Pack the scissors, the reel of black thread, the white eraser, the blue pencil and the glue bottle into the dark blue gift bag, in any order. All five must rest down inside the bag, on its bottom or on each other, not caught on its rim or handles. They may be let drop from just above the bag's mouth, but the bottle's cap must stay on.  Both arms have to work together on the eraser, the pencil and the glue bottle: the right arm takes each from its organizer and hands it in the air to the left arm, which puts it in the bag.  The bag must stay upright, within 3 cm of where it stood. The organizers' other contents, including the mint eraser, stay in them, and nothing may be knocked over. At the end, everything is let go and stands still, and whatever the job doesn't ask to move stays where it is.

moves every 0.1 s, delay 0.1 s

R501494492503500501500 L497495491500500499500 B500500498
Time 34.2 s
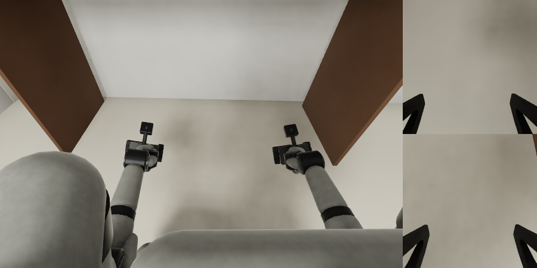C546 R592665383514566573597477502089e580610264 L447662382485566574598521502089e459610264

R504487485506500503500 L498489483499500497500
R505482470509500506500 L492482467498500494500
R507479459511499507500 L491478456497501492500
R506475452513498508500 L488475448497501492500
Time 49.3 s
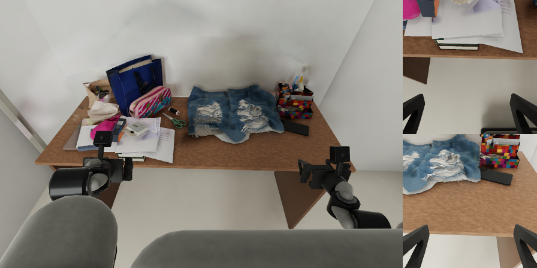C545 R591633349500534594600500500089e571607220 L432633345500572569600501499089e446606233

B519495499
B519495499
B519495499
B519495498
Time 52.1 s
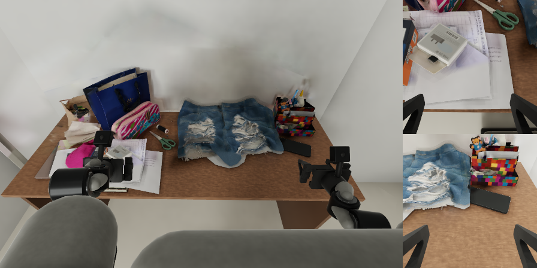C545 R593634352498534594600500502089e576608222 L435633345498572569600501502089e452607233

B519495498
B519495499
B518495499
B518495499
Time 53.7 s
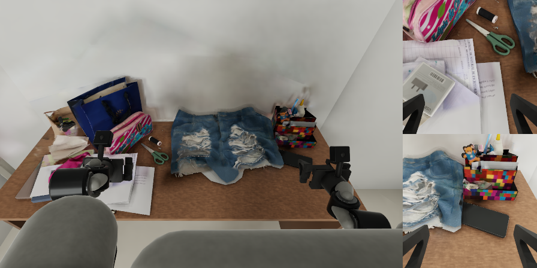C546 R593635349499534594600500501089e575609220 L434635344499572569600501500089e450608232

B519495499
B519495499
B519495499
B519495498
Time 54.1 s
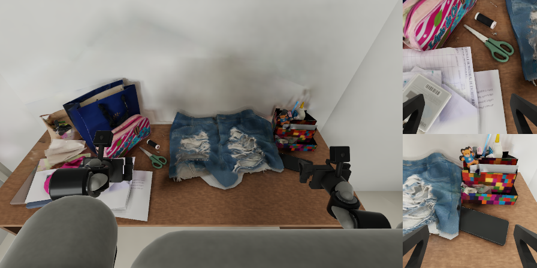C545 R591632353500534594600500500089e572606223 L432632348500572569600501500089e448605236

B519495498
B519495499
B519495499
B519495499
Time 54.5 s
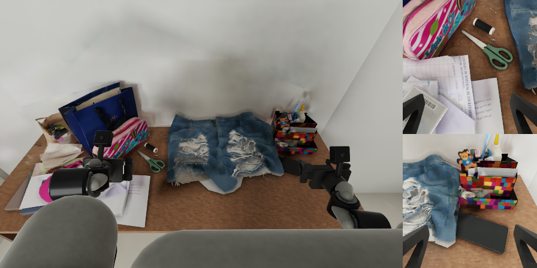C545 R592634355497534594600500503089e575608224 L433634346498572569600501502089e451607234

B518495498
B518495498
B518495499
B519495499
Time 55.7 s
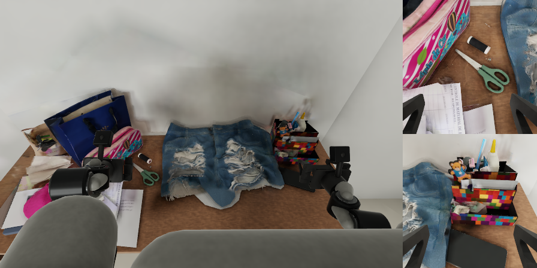C545 R594632351500534594600500500089e574606222 L435632347500572569600501500089e450605235

B519495498
B519495498
B519495499
B514496499
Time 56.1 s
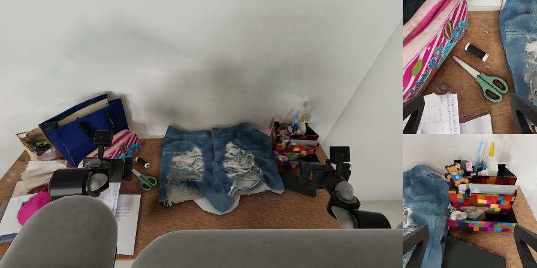C545 R587632354499534594600500501089e568606224 L428632349499572569600501500089e444605236

B509497499
hold
hold
hold
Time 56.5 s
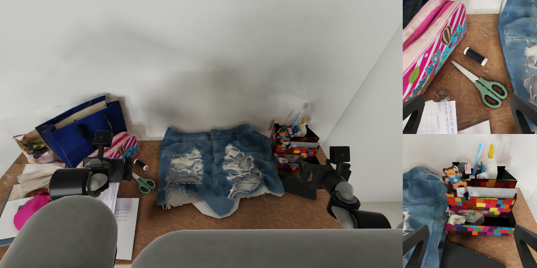C545 R594631350499534594600500501089e574605220 L435631345499572569600501500089e450604233

hold
L503505504498495499460
L507511509497490499460
L512520517495482498465
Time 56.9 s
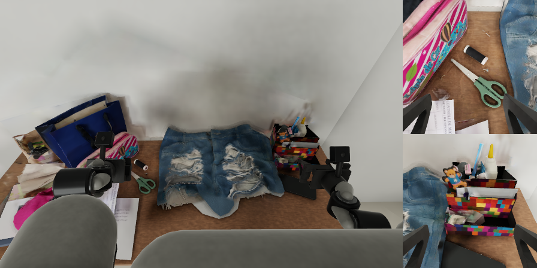C545 R593631350499534594600500501089e574605220 L436633345497574568600500504064e454605235

L513525522493476497485
L515528523492475495500
L511526522493475496500
L506525517494478496500
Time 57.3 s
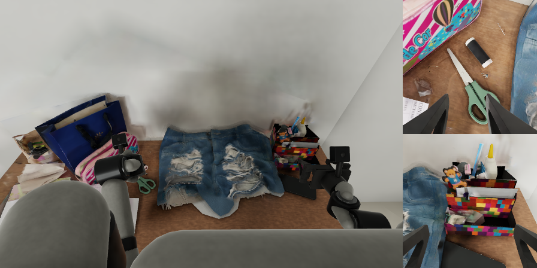C545 R593631350499534594600500501089e574605220 L440648353477582553591499541038e475608253

L504524514495481496500
L496522509495481498500e539482539
L494522506494482498500e536477541
L500518508496486496500
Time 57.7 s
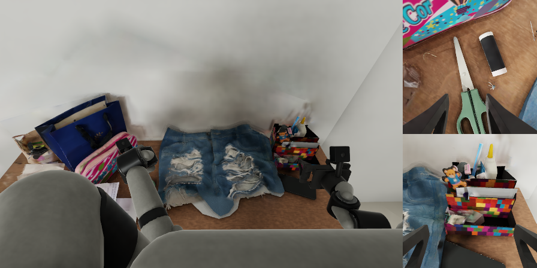C545 R593631350499534594600500501089e574605220 L440658356468586539579501562038e489604266

L500512509498489497500
L498503505499493499500
L499499502e506492508
L499498501
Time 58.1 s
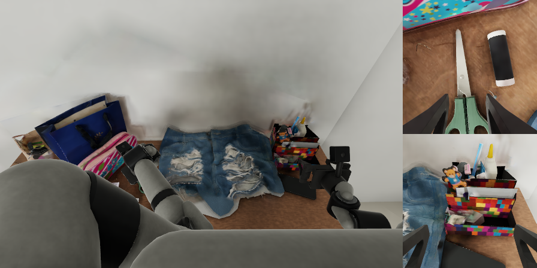C545 R593631350499534594600500501089e574605220 L440663358467589532570501571038e495598277

L498499499
L498499499
L498499499
L498499499
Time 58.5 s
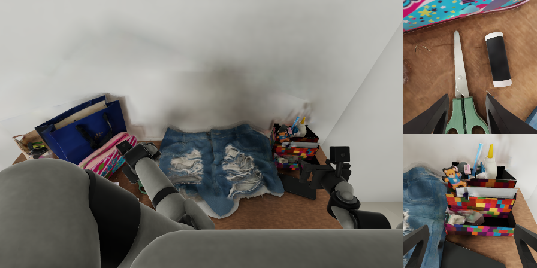C545 R593631350499534594600500501089e574605220 L440663358466589532570501572038e496598277

hold
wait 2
L498501501
L496503502
L496503503
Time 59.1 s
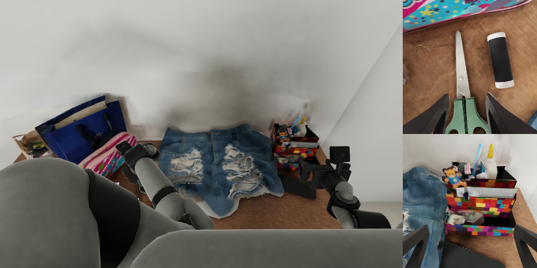C545 R593631350499534594600500501089e574605220 L439664358467589532570501572038e496597278

L495502503e505491509
L495502503e507489511
L500501505
L501502507
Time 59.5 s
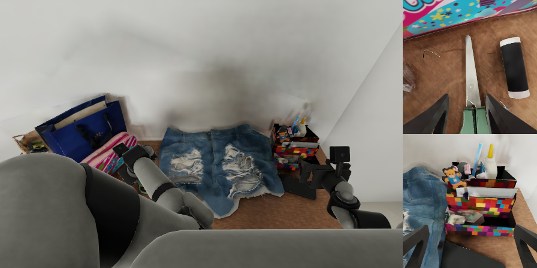C545 R593631350499534594600500501089e574605220 L436666358466589531569502572038e496595281

L497503505
L496504502e501493507
L496504502e502492508
L500503505
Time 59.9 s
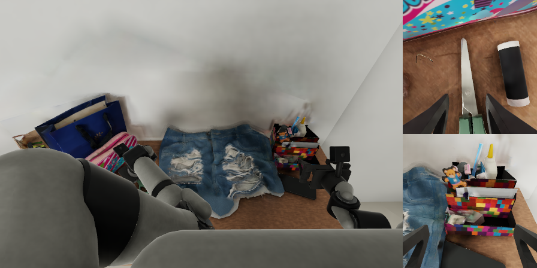C545 R593631350499534594600500501089e574605220 L434668359465589531569502572038e495593283

L503501506
L500501503
L498503500
L499504499
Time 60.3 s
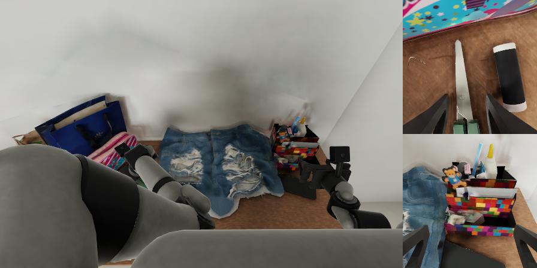C545 R593631350499534594600500501089e574605220 L436669361466589532570501571038e495592285

L498503499e502495504
L498505498e502495504
L500500500
L500500500
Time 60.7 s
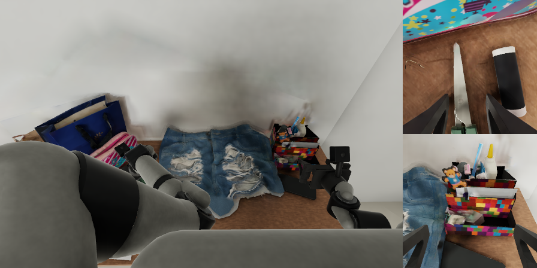C545 R593631350499534594600500501089e574605220 L435669362466588533570500572038e495591286

hold
L500501497
L501501497
hold
L500499499500500500495
L500499499500500500495
L500499499500500500490
L500499499500500500490
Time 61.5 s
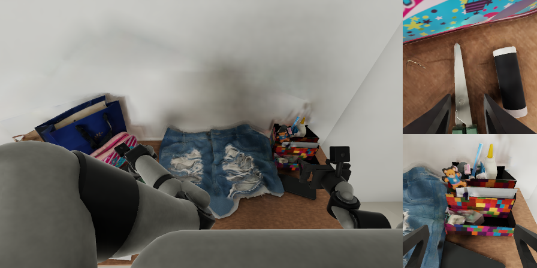C545 R593631350499534594600500501089e574605220 L435669361466588533570500572032e495591286

L501499499500500500490
L501500499500500500490
L502500500500500500490
L502499501500500500491
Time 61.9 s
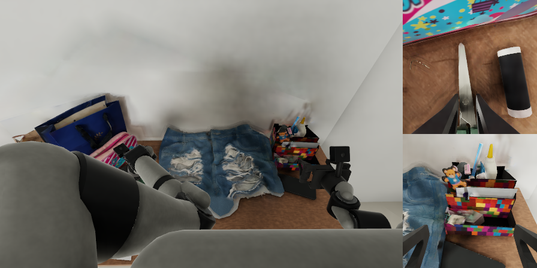C545 R593631350499534594600500501089e574605220 L434669361465588532569501572017e495591286

L501499501500500500493
L501499501500500500493
L501499501500500500495
L501499500500500500505
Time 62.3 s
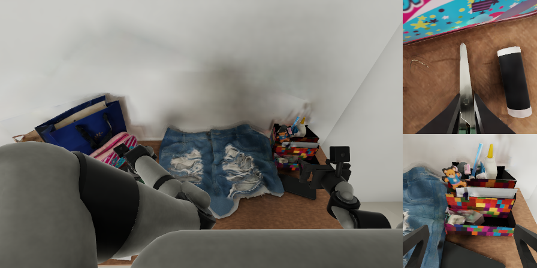C545 R593631350499534594600500501089e574605220 L434669361465588532569501572014e496591286

L503491504503500503500
L504484508507500506500
L504469509510500510500
L500458506511499512500
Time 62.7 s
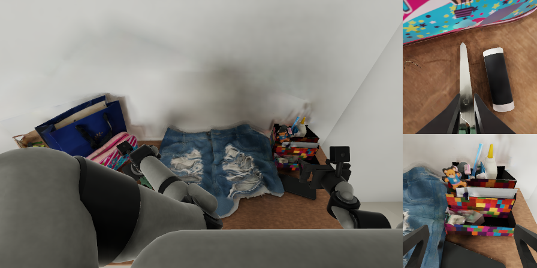C545 R593631350499534594600500501089e574605220 L437665363461584538570500571014e499592283

L500449499510501509500
L496445491507503506500e510515470
L488444487505508505500e489524468
L482445488503514505500
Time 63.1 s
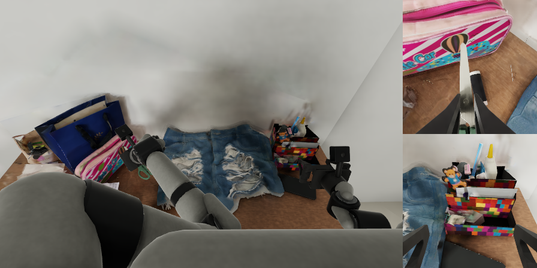C545 R593631350499534594600500501089e574605220 L438640365456572554576498565014e504596274

L477444490503517504500
L478438495504519504500
L479434499504521505500
L478430502505521506500
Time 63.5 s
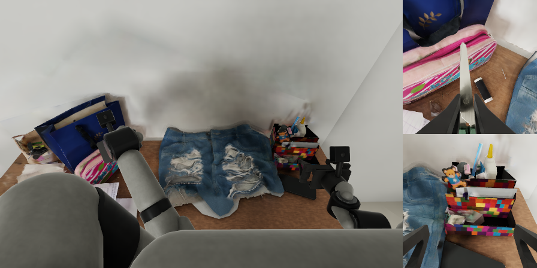C545 R593631350499534594600500501089e574605220 L432623361469571564589497546014e489604266

L473433501505518505500
L472435503505517505500
L467437508506513505500
L463440511507509505500
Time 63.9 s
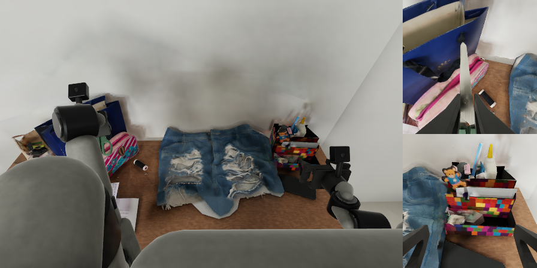C545 R593631350499534594600500501089e574605220 L422599362484565574598499522014e461603266

L461452514507503503500
L461461515507500503500
L472471513505499502500
L480477508504499502500
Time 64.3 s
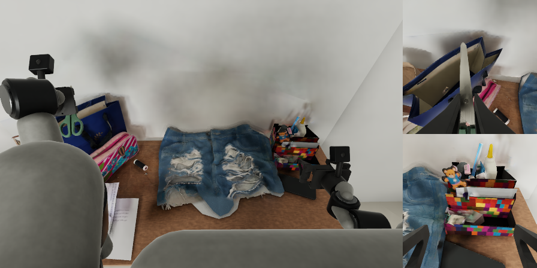C545 R593631350499534594600500501089e574605220 L406582367484558580598500519014e448595271

L491485505
L495491501
L499493501
L499493501
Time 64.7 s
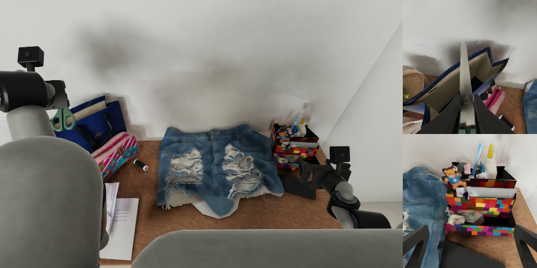C545 R593631350499534594600500501089e574605220 L404580368484557581598500519014e447594273

L499494501
L499495500
L499497500
L499497500
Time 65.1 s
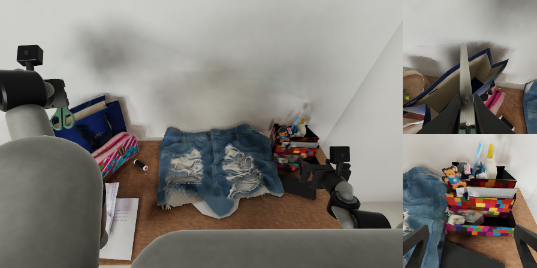C545 R593631350499534594600500501089e574605220 L404579368484556581598501519014e446593273

L500497500
hold
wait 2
L499498507504498501500
L498498513508497502500
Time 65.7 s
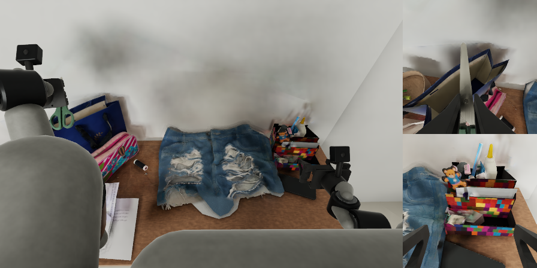C545 R593631350499534594600500501089e574605220 L403578369484555582598501519014e448594273

L498499523513494504500
L496500528517491505500
L499502532519491504500
L500502533519492505500
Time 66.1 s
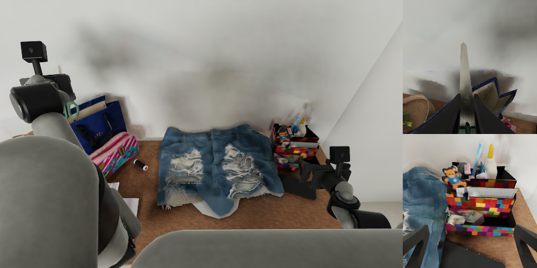C545 R593631350499534594600500501089e574605220 L401575380470531590595505530014e464596279

L500502532519492505500
L502500532519492505500
L502503525518493505500
L503506518518493505500
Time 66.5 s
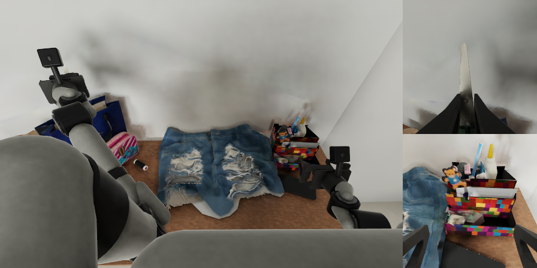C545 R593631350499534594600500501089e574605220 L399576392458501591591505541014e474596283

L502513508516493505500
L502517502515493504500
L501522500511495503500
L502528501506497501500
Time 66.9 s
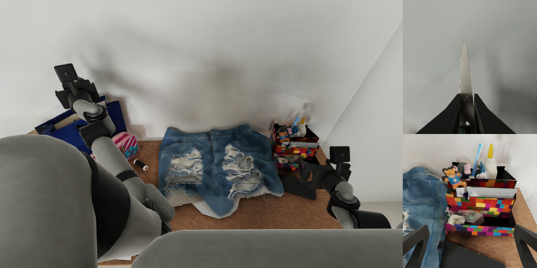C545 R593631350499534594600500501089e574605220 L400580394452480586587501549014e476595284

L500521500503498501500
L498515499
L498507499
L499502499
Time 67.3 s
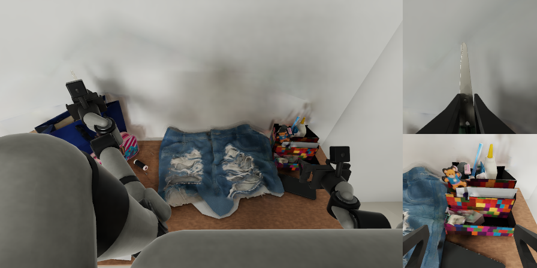C545 R593631350499534594600500501089e574605220 L401589394451476584586500550014e474595284

hold
hold
R500497504499501500460 L500499500500500499537
R500495507499501500460 L500499500500500500537
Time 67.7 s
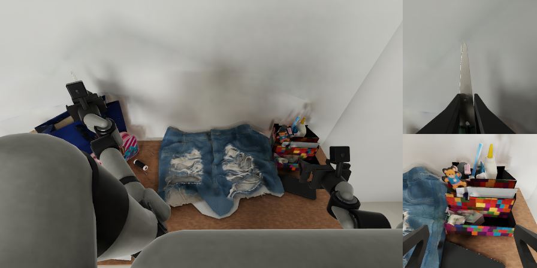C545 R594632350500535594600500500075e575605221 L401590394451476584586500550026e474595284

R500491513498502500460 L500499500500500500525
R499488518498502500468 L500499500499500500506
R499484524499503500484 L508499498496503499500
R499482526498504500500 L516499495494507498500
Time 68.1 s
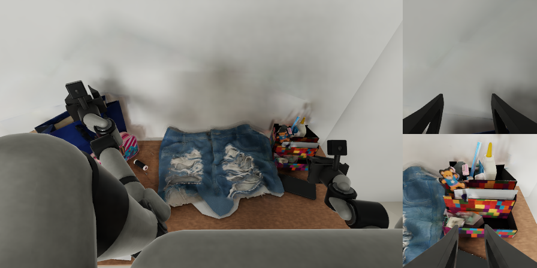C545 R594629356502539592600500497022e576606227 L400588394451478584586500550050e476596282

R499481530497504500500 L532501491489514496500
R500481532497505500500e506500538 L541507486484518494500
R500480533497505500500 L544509480481518493500
R498480533497504501500 L547514479478517493500
